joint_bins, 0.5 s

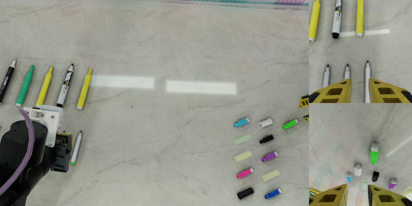R joints -18 125 102 -74 -28 41, 397 -353 75, 3 48 -88, -87 -41 -26, 22. L joints -20 69 35 -17 -9 -12, 304 221 99, 63 -7 -77, -10 -100 1, 18. Camera 149 3 755, 35 1 -94, 4 -100 0

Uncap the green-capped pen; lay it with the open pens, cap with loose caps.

128 128 148 108 128 128 58 163 119 169 81 145 153 47
